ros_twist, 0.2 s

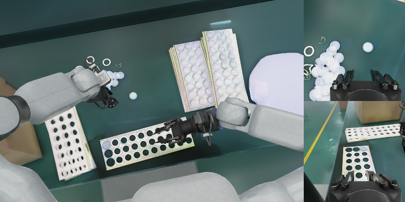R 274 -49 95, -3 78 -62, 100 3 -1, 31. L 465 82 54, 10 -25 -96, -92 -40 1, 43. Camera 116 -1 1208, 26 -5 -96, -19 -98 0

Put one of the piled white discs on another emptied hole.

right_twist: {linear: {x: 0.000, y: 0.000, z: 0.000}, angular: {x: 0.00, y: 0.00, z: 0.00}}
right_gripper: {position: 0.031}
left_twist: {linear: {x: 0.137, y: -0.054, z: 0.003}, angular: {x: 0.00, y: 0.00, z: -0.65}}
left_gripper: {position: 0.044}
